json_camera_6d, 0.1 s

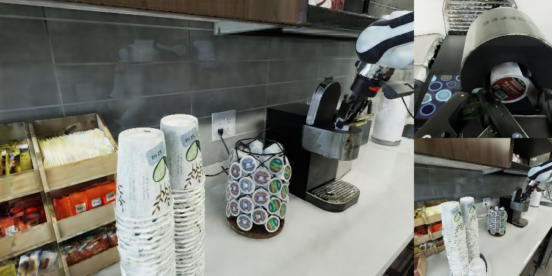R 463 -48 821, -18 82 55, -83 18 -53, 47. Camera 528, -1 -95 -31
{"arm": {"position": [0.463, -0.048, 0.821], "rotation": [0.534, 0.550, -0.642, -0.826, 0.180, -0.533], "gripper": 0.047}}

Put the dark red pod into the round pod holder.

{"arm": {"position": [0.461, -0.046, 0.820], "rotation": [0.533, 0.560, -0.634, -0.826, 0.182, -0.534], "gripper": 0.037}}
